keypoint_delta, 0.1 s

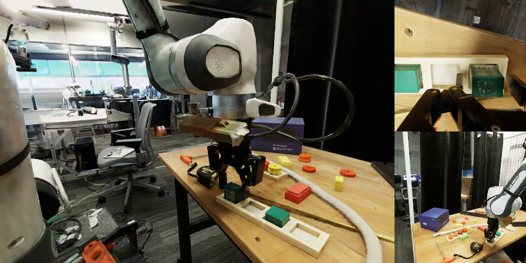R 75 228 404, 0 100 0, -65 0 76, 56. Camera 261, -1 21 98, 100 3 0

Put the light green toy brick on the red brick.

R502472507501501496496501504
